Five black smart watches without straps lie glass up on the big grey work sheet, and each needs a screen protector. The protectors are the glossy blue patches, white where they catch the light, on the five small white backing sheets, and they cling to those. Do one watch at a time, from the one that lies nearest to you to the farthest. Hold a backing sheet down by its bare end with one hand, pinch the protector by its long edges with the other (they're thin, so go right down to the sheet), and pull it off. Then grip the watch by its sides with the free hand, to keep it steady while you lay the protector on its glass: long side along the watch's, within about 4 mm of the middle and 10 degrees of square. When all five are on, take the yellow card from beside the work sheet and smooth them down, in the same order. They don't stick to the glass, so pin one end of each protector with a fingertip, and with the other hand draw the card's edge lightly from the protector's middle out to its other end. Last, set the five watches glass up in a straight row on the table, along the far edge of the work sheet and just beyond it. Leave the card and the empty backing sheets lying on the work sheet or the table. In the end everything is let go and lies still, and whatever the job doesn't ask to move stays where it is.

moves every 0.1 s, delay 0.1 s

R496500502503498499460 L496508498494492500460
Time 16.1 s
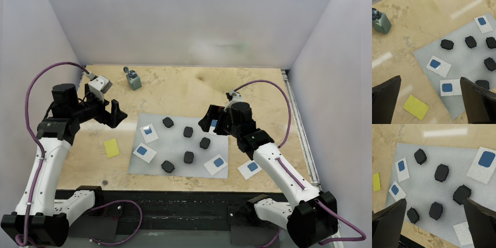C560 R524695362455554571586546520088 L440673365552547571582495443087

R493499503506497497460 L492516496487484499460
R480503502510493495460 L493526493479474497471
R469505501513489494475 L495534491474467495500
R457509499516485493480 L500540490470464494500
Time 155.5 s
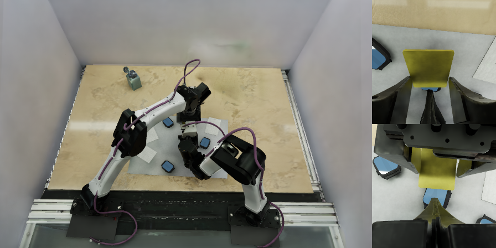C560 R504735373490526596599495512000 L505730385498594534600501502053

R498489505505502505500 L500498498
R498489505504502505500 L500497498
R499490505504502505500 L501495498
R500492504503502503500 L501495499
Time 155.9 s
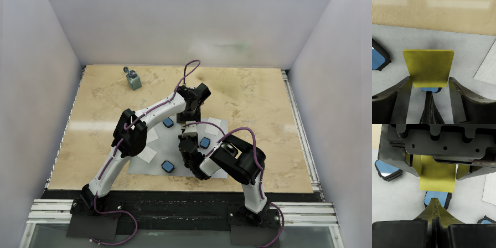C560 R503734373489524596599496512000 L505731384498594533600501503053

R500494503502502503500 L501494498
R500497502 L501493499
R500499502 L501492500
L502491500
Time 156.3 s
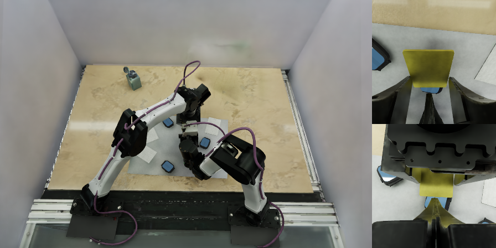C560 R503732374490522597599499510000 L505732384497594533600502503053

L502492500
L501492500
L501493500
L501497500
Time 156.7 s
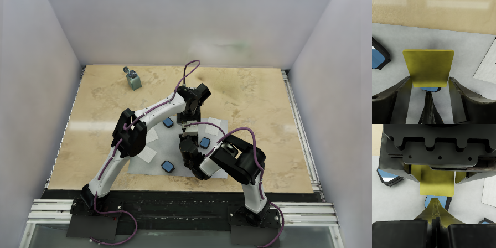C560 R503732374490522597599499510000 L505730384498594534600501503053

hold
L500502500
L500502500
L500502500
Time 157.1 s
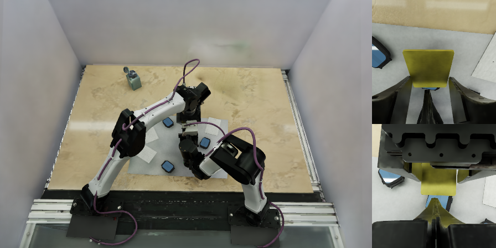C560 R503732374490521597599500510000 L505729384499594534600500503053

L500502500
L500502500
L500502500
hold
L500502500
L500502500
L500502500
hold
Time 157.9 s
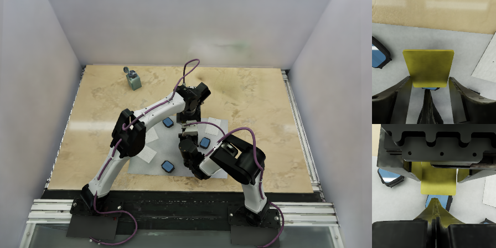C560 R503732374490522597599499510000 L505729384499594534600500503053

hold
R499501501501500501500 L500503500
R499501502 L500505501
R500505502 L500508500
R500504502 L500510500
R499502502503500502500 L500512500499500501490
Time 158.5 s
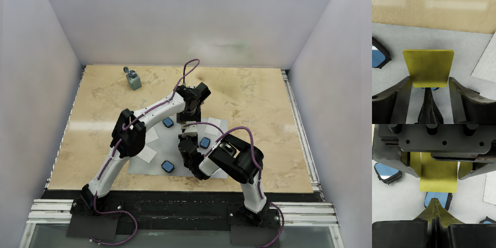C560 R503735374491523597599498510000 L505729384499594534600500503053

R499500502503500502500 L499513499
R499501502 L498513499
L498514499
R502509498498499497500 L498514499498500503490
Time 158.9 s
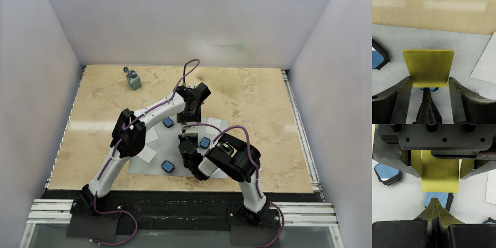C560 R503735374491521597600500509000 L506729385500594535600499503053

R505517495495498494500 L498514498498500503490
R508524492493498492500 L498514498498500503490
R510532489491498489500 L498513498498500503490
R510532489491498489500 L498511499
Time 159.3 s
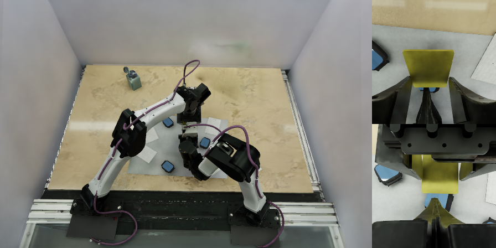C560 R503735374491521597600500509000 L506730384500594534600499503053

R510531489491498489500 L498511499
R510531490491498489500 L498510499
R510531490491498489500 L498510499
R510531490491498489500 L498508499
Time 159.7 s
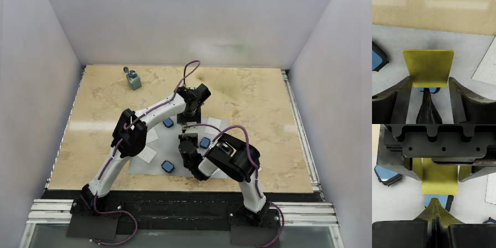C560 R503735374491521597600500509000 L505732384499594534600500503053

R510531489491497489500 L499504500
R510531489491497489500
R510531489491498489500
R511531490491498489500
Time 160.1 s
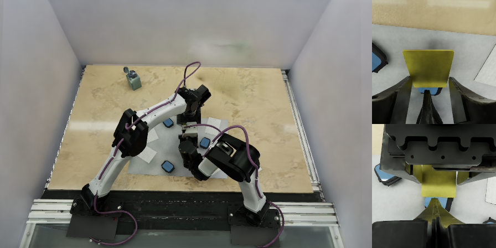C560 R503735374491521597600500509000 L505733384498594533600501503053

R511531490491498489500 L497497498499500501490
R510531489491498489500 L494493495498500503490
R510531489491498489500 L496486499499501502490
R510531490491498489500 L499479504500502500490
R508523492493498492500 L502476512502503498490
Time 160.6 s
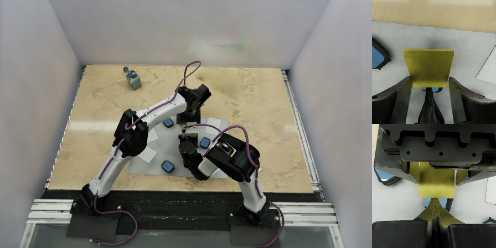C560 R503735374491521597600500509000 L505731384497595532600503503053

R505516495495498494500 L502476518503504498490
R499496502501499500500 L502481519503504498490
R492476509506500507500 L500486519503503498490
R491472511507500508500 L497491514
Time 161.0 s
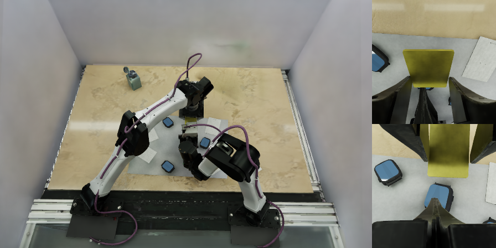C560 R503735374491521597600500509000 L508724389501593536600499500053

R491469512508500509500 L496493510501501499490
R497481507502498501500 L497495507
R502493503496495493500 L497496505
R503486505496496493500 L498496504
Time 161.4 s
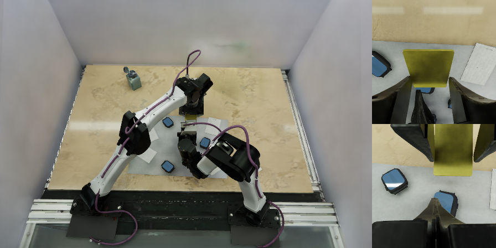C560 R501733376491519598600502509000 L508723391502593538600498499053

R504475509498496495500 L498496504
R504481506501498499500 L497497503
R506493502502499500500 L497497503
R505506496 L497497504
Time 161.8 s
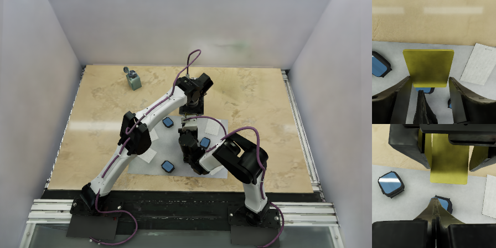C560 R503730378491522597600499510000 L508723391502593538600498499053

R504512494501500500500 L498497504
R504513493 L499497503
R504510494 L500498501
R505504496
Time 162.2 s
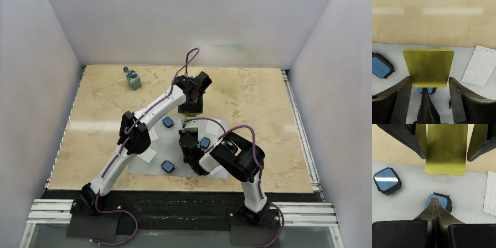C560 R503733378491523597600499510000 L507722393502592538600498499053

R505501496 L501501498
R505501496
R505502496
R505501496
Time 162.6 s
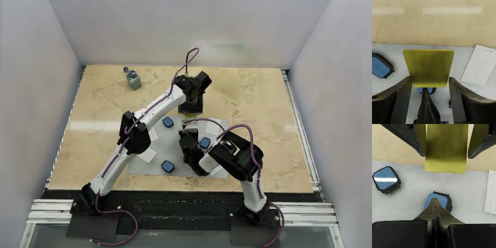C560 R503734378491522597600499510000 L507722393503593538600498499053

R505501496
R505500496
R505500496 L501497500
R504500497 L501496501
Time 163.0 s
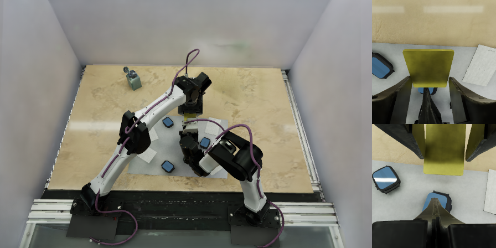C560 R504734378491522597600499510000 L507723392502593537600498499053

R502499498 L501495501
L501495501
L501495500
L501495501
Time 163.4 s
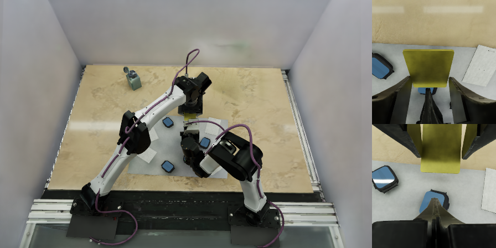C560 R505734377491521597600500509000 L507723392502593537600498499053

L501495501
L500495501
L500496501
L500497500
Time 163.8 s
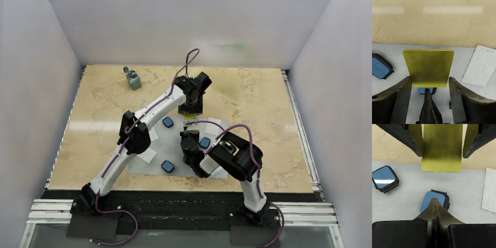C560 R505734377491521597600500509000 L507723393502593537600498499053

L500497500
L500498500
hold
hold
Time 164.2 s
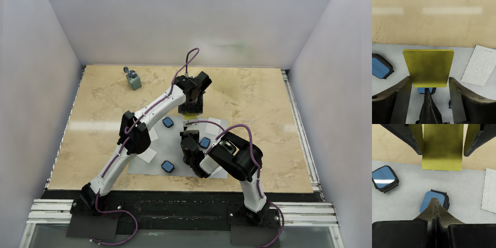C560 R505734377491521597600500509000 L508722393503593538600498499053

hold
R499503500
R498504500
R499508499498499499500
R500511498497499498500
R501507499
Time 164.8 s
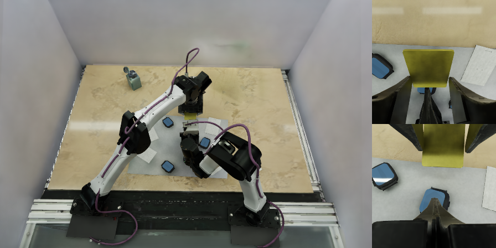C560 R505735377491521597600499509000 L508722393503593538600498499053

R501506498
R503504499
R505501499499499499500
R507502498
R508503496498498499500
R507503496498497498500
R507503496497498497500
